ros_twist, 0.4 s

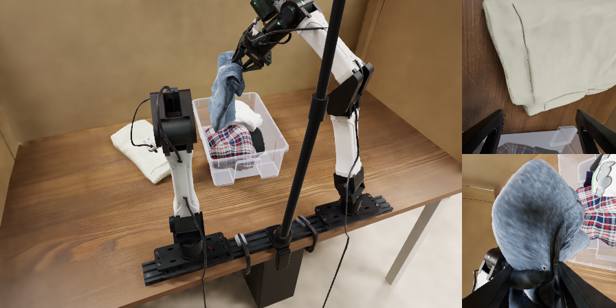R 333 7 409, 38 56 -74, -16 -74 -65, 37. L 385 227 110, 36 11 -93, 88 29 38, 69. Camera -559 313 867, 72 -23 -65, -31 -95 0

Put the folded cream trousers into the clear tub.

right_twist: {linear: {x: -0.006, y: 0.036, z: -0.196}, angular: {x: -0.66, y: 0.27, z: 0.25}}
right_gripper: {position: 0.000}
left_twist: {linear: {x: -0.001, y: -0.002, z: 0.005}, angular: {x: -0.01, y: -0.01, z: 0.00}}
left_gripper: {position: 0.070}
